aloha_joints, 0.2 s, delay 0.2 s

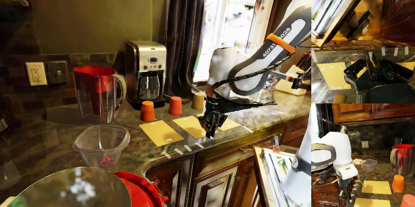R joints -8 -20 -8 -168 -7 150 35, 324 -84 32, 0 0 -100, 71 71 0, 13. Camera 326 593 416, 31 -87 -37, -94 -35 4
[-0.142, -0.341, -0.134, -2.928, -0.124, 2.617, 0.614, 0.15]

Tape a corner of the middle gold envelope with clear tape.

[-0.300, -0.301, -0.145, -2.844, -0.091, 2.561, 0.922, 0.00]
